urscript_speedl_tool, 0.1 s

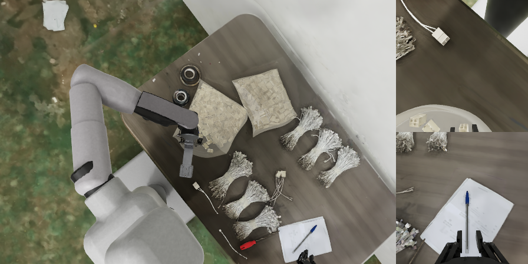R 564 1118 -394, 45 76 47, 72 1 -69, 21. L 122 1197 32, 12 97 -19, -98 15 10, 28. Camera 1222, 12 99 7, 99 -12 0

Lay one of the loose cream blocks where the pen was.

speedl(in_tool([0.000, 0.000, 0.000, 0.00, 0.00, 0.00]), a=5) # right
rq_move(176) # right
speedl(in_tool([0.006, 0.003, 0.004, -0.03, -0.03, 0.06]), a=5) # left
rq_move(255) # left
